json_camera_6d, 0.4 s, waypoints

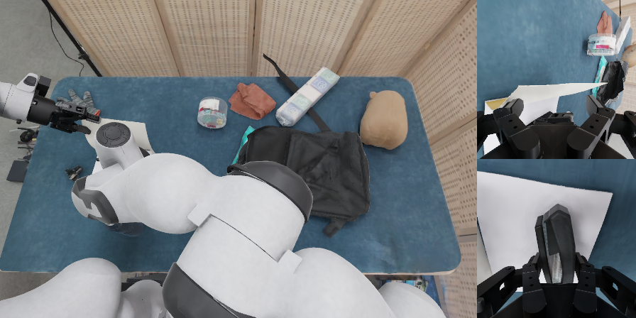R -380 67 843, -33 37 87, 7 93 -37, 43. L -445 -102 789, 72 23 66, 70 -28 -66, 85. Camera 841, -1 -37 -93
{"right": {"position": [-0.380, 0.067, 0.843], "rotation": [0.941, 0.066, 0.331, 0.065, 0.927, -0.369], "gripper": 0.043}, "left": {"position": [-0.445, -0.102, 0.789], "rotation": [-0.032, -0.931, 0.364, 0.696, -0.282, -0.661], "gripper": 0.085}}

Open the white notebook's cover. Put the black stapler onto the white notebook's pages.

{"right": {"position": [-0.380, 0.066, 0.842], "rotation": [0.941, 0.073, 0.330, 0.058, 0.927, -0.370], "gripper": 0.068}, "left": {"position": [-0.446, -0.102, 0.789], "rotation": [-0.031, -0.931, 0.363, 0.696, -0.281, -0.661], "gripper": 0.085}}
